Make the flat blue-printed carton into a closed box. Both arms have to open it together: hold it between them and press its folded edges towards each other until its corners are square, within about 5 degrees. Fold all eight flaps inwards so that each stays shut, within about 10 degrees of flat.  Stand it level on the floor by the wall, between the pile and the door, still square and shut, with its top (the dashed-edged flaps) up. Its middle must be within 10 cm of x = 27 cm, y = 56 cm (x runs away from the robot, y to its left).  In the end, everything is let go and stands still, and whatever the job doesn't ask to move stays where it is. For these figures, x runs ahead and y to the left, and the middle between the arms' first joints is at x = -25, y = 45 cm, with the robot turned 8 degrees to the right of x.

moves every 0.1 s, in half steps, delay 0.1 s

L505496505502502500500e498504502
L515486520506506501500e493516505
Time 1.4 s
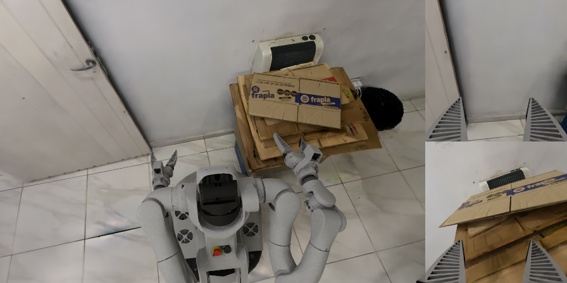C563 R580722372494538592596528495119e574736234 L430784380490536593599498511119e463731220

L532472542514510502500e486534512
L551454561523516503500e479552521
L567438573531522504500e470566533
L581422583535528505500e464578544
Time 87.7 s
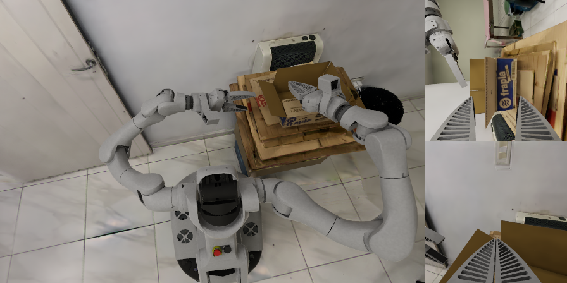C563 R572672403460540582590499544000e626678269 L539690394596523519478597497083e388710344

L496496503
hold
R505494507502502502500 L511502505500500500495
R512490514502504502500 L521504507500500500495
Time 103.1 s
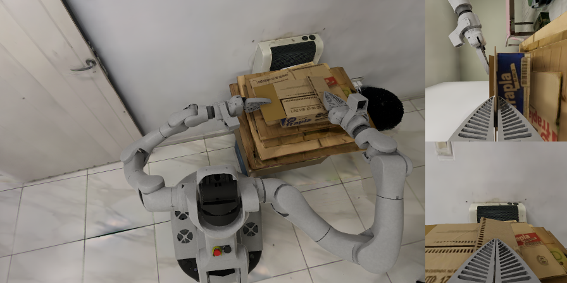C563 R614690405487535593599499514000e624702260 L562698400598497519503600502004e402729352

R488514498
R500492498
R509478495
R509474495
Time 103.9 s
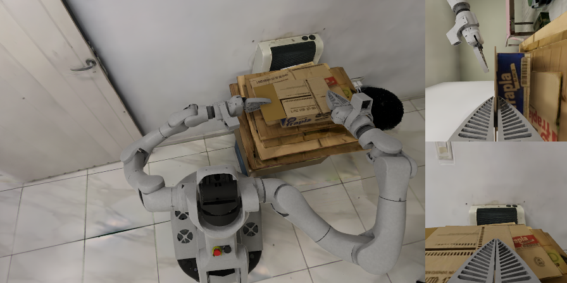C563 R616686404488534593599499514000e624700260 L562698400598497519503600502004e402729352

R507482495
R501492496
hold
hold
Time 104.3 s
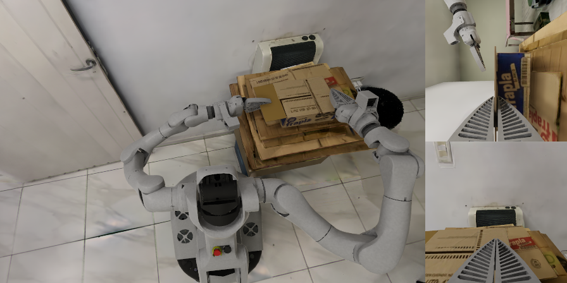C563 R618683403487534593599499514000e624698260 L562698400598497519503600502004e402729352

hold
hold
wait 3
R506496497 L498488498
R511490494 L494478499
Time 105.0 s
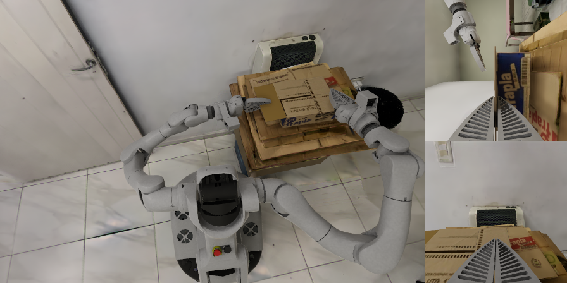C563 R618683403487534593599499514000e624698260 L562698400598497519503600502004e402729352

R515488494 L492468497
R516488496 L492466499
R516488496 L492466499
R515488494 L492466499
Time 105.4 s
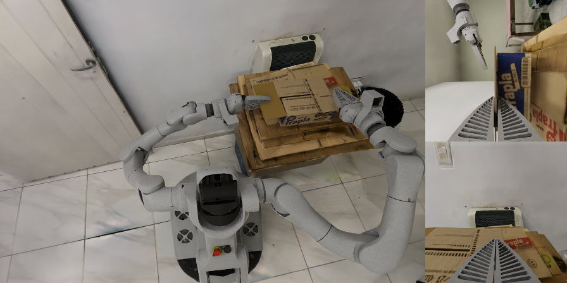C563 R621680402487534593599499514000e624697261 L560693400598497519503600502004e402727353

R515490494 L492466499
R513490494 L492468499
R513490494 L484474498
R513492494 L475478497
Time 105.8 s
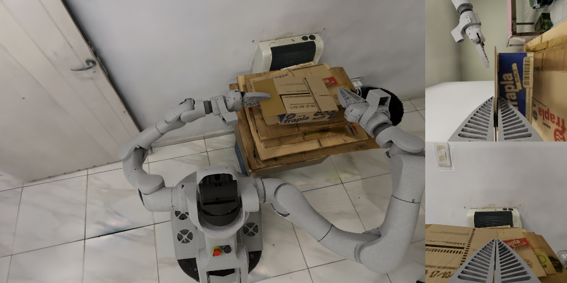C563 R623678400487534593599499514000e625695261 L559688400598497519502600502004e401724353

R515492494 L473484498
R515492494 L473486496
R515492494 L473486496
R515492494 L473486496
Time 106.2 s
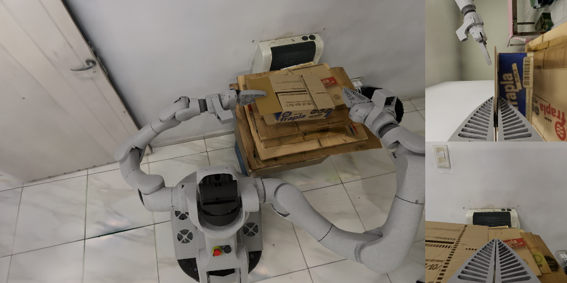C563 R626676399487534593599499514000e625694261 L553684400598497520503600502004e398723351

R515490494 L471486496
R512492496 L475488497
R506498499 L476494501
L472496504
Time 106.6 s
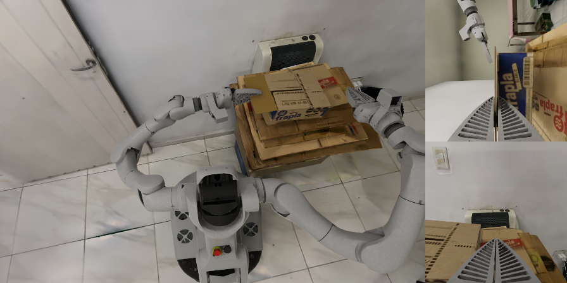C563 R629674398487534593599499514000e625693261 L548682400598497519503600502004e394721348

L469496507
L471496506
L471496506498498500500
L471496508
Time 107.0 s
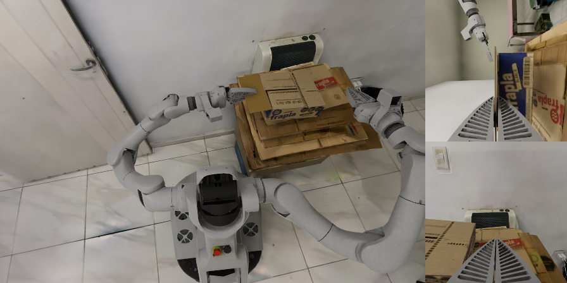C563 R629674398487534593599499514000e625693261 L543682401598497520502600502004e391721345

L471496506
L475496506
Re495498491 L475498508
Re495498491 L473498508500498500500
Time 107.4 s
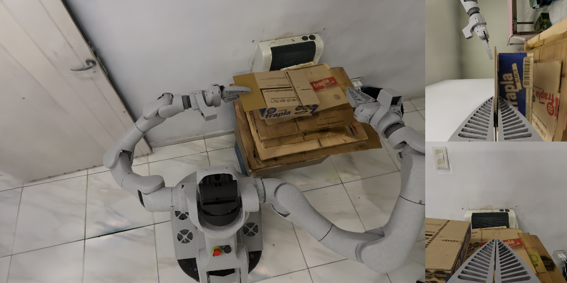C563 R629674398487534593599499514000e625693261 L537681402598498520502600502004e388719341

L471498508
L471498508
L471498508498498500500
L471498508
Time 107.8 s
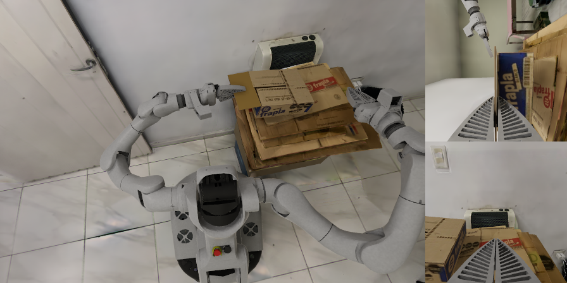C563 R629674398487534593599499514000e624693261 L532681404598498521502600502004e386718339

L471500508
L473498508
L473498508500498500500
L473498508
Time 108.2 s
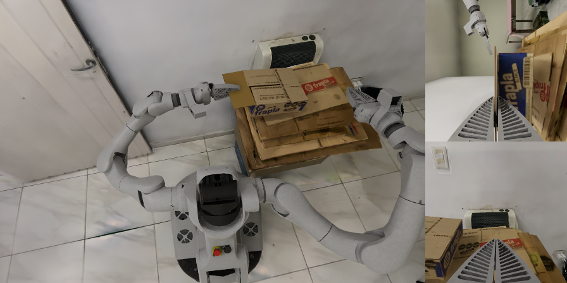C563 R629674398487534593599499514000e624692260 L526682406597499522501600501004e384717336

L471498508
L471498510498498500500
L471498510
L471498508
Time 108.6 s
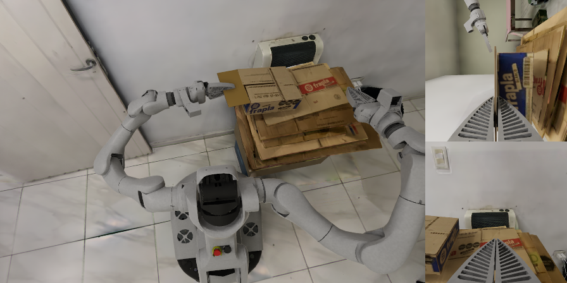C563 R629674398487534593599499514000e624692260 L521682408597500524500600501004e383716333

L469496508
L473496508500498498500
L472498504498498500500
L472498502498498500500
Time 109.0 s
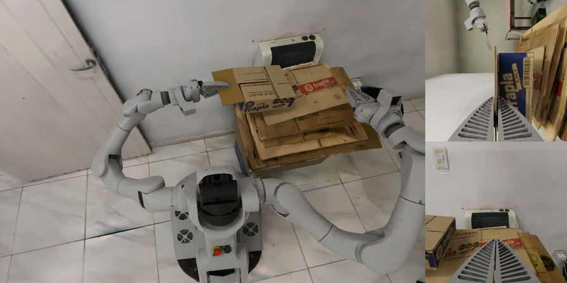C563 R629674398487534593599499514000e624692260 L515682409597500525500600500004e381715331

L470500502
L470502502500498500500
L470500502500496500500
L468500503498496502500
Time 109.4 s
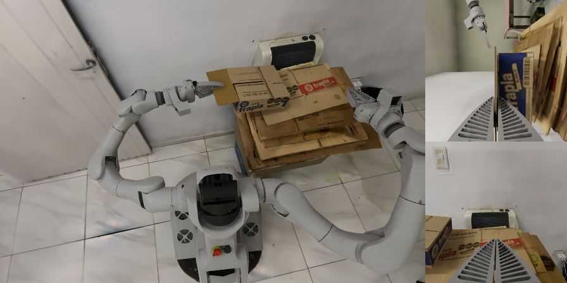C563 R629674398487534593599499514000e624692260 L510683410596501526499600500004e380714327

L470500500
L474500502
L474500502500498500500
L472500500
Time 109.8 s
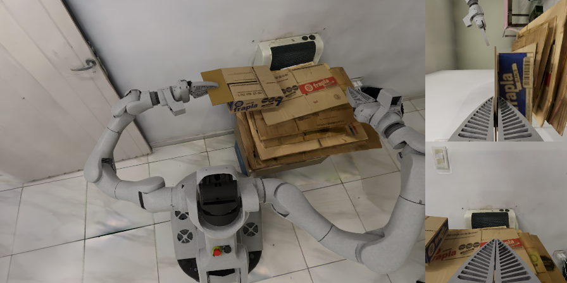C563 R629674398487534593599499514000e624692260 L504684411596503528497600499004e378712323

L470500500500498500500
L470500502498496502500
L470500502
L470502500
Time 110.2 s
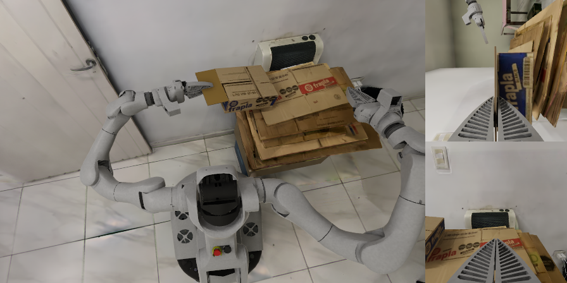C563 R629674398487534593599499514000e624692260 L497685411595505530495600498004e377710319

L470502500500498500500
L472500500e498510486
L474502502498496502500e498514488
L476508501
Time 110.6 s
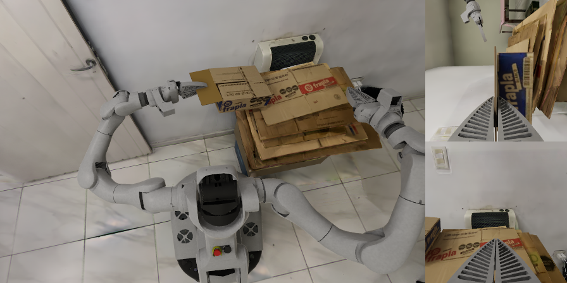C563 R629674398487534593599499514000e624692260 L492685412595506532494600499004e376709317

L474510504498496502500
L470508502
L470508500498496502500e498510486
L472508500496496503500e500516488
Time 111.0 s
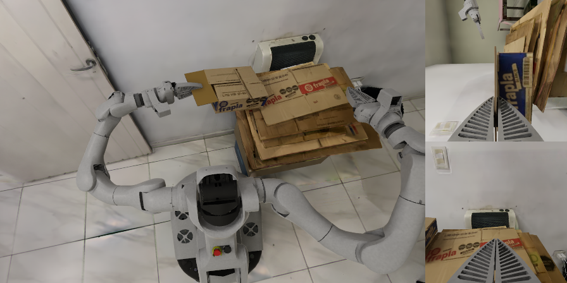C563 R629674398487534593599499514000e624692260 L487687412594508534492600498004e376709314

L474512502496496501500
L477508505
L478506501498498500500
L476506501498496502500e501516494
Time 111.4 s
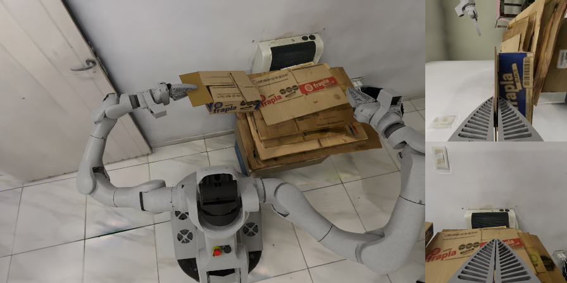C563 R629674398487534593599499514000e624692260 L481689413592511537490599496004e375711311

L474508502499496504500e501522494
L476512503496496501500
L474508502498496500500
L474510502498496502500
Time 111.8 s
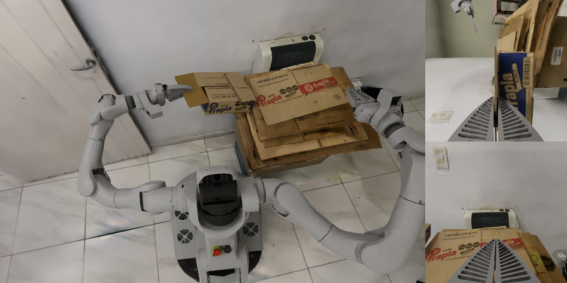C563 R629674398487534593599499514000e624692260 L476692414591514539487599494004e375713310

L474510502499496504500e501518494
L476508501498496502500e502524498
L478508503498496500500
L478514503496496503500
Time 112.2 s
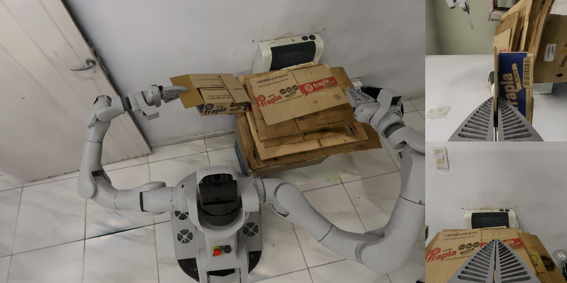C563 R629674398487534593599499514000e624692260 L471694414589517542484599493004e375715308

L476516501496496503500
L476514499498496502500e501510490
L478516499498496502500e501512492
L478516501496496503500
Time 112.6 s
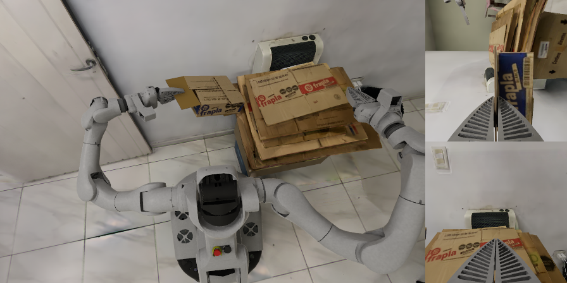C563 R629674398487534593599499514000e624692260 L466698414587520545482598490004e375715305

L476518503497496505500
L482510501
L488512498498496502500
L488520498499496504500
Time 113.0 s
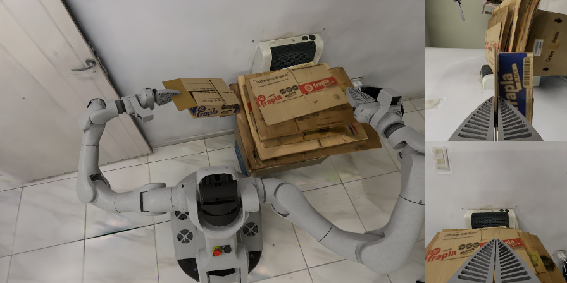C563 R629674398487534593599499514000e624692260 L462701415586523546480597488004e375716304

L486530500497496507500
L486528500497496507500
L488526500497496505500
L488528500497496505500
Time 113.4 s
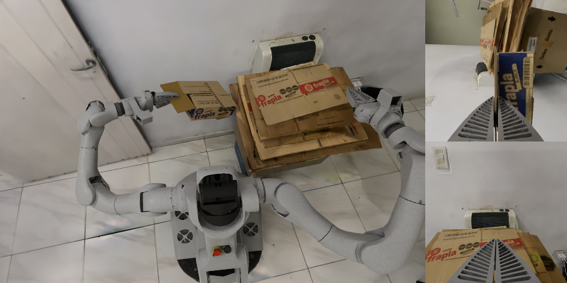C563 R629674398487534593599499514000e624692260 L459706415583528548476596486004e375716301

L486526500497496505500
L488524502497496505500
L490522501497496505500
L490518501497496505500
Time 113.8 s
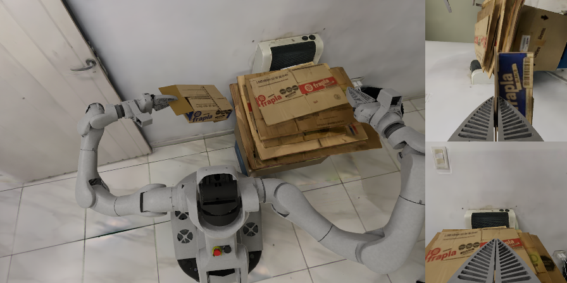C563 R629674398487534593599499514000e624692260 L457711415581532550473595483004e375717299

L490516501
L492516501498496502500
L492514499e498494488
L494514499498498502500e499490490
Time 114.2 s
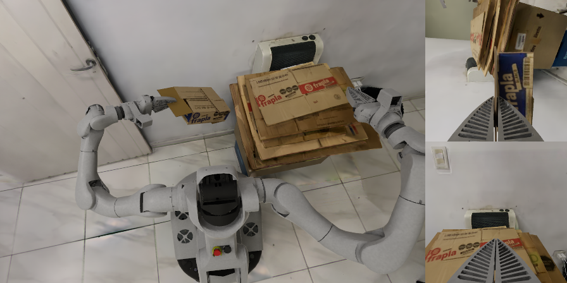C563 R629674398487534593599499514000e624692260 L455715415579535551472594480004e375717298

L494512501
L494508501500498502500
L494508501500498502500
L496508501498498502500
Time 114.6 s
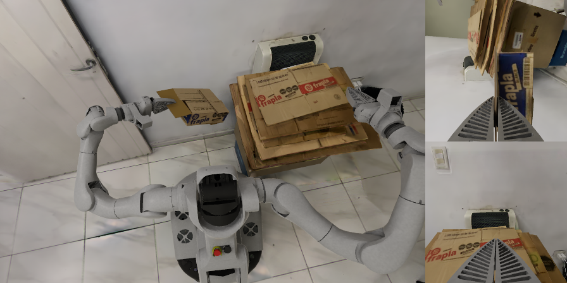C563 R629674398487534593599499514000e624692260 L454717415578536551470593479004e375717297

L496506501
L496504501
L496504501500498502500
L494504501
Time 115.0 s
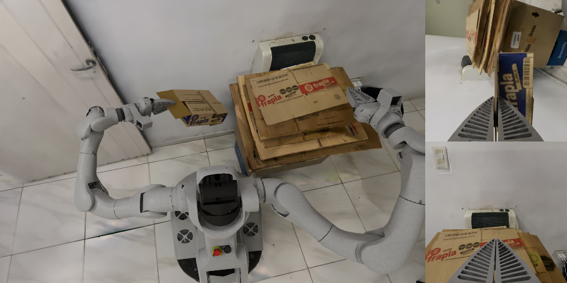C563 R629674398487534593599499514000e624692260 L453719415577538552469593478004e375717296

L496506501
L496506501498498502500e499492494
L496506501e499490492
L496504501
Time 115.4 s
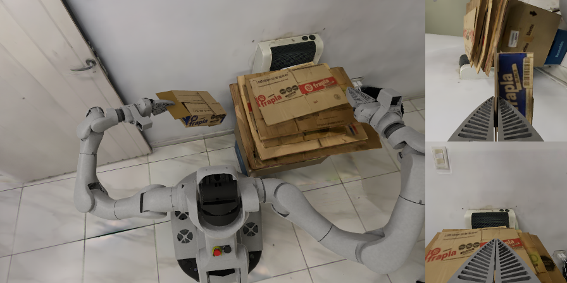C563 R629674398487534593599499514000e624692260 L452721415576539552468592477004e375717295

L496502501
L496502501500498502500
L496502503
hold
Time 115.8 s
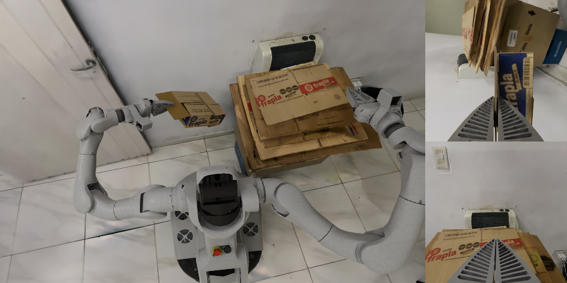C563 R629674398487534593599499514000e624692260 L451721415575540552468592477004e375716295

hold
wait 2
L496528499500496500500
L490558497500492500500
L493572495498492498500
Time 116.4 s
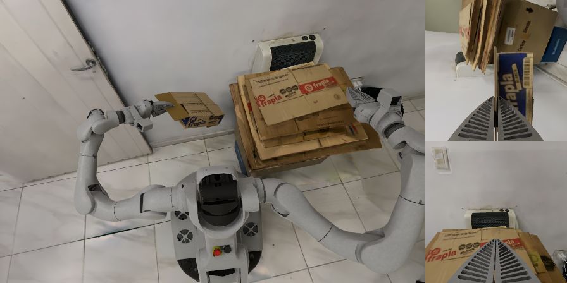C563 R629674398487534593599499514000e624692260 L450726415573541554467591476004e375718293

L499544496e505516477
L499542496498494498500e505512475
L493564495498492502500
L495576493498492500500
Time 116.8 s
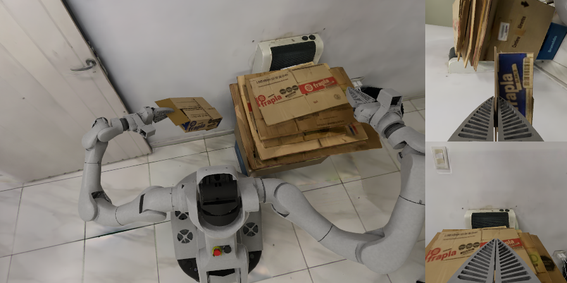C563 R629674398487534593599499514000e624692260 L448737415570542558467591473004e377725288

L499542494
L499540494500496498500
L495556497500494500500
L495568495498492498500
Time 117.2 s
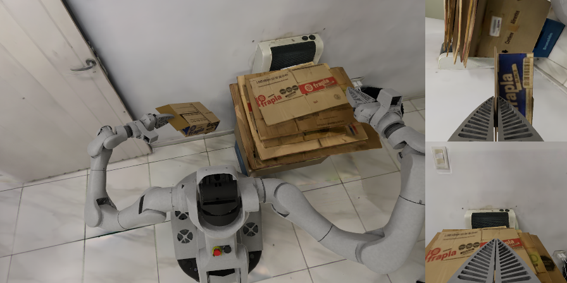C563 R629674398487534593599499514000e624692260 L446749414567543561468590471004e379732284

L501542494
L501542494500496498500
L497558494500494500500
L497570492500494500500
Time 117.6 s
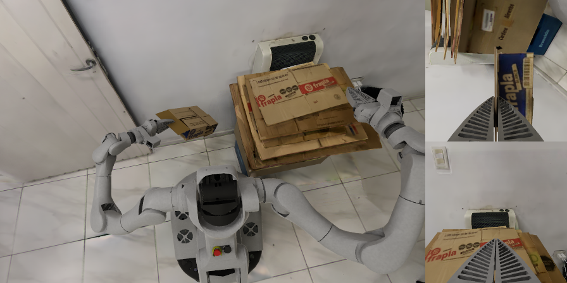C563 R629674398487534593599499514000e624692260 L445760414563544563469590468004e383738280

L501542494
L501542494500496498500
L495558497500492498500
L497570492498492498500
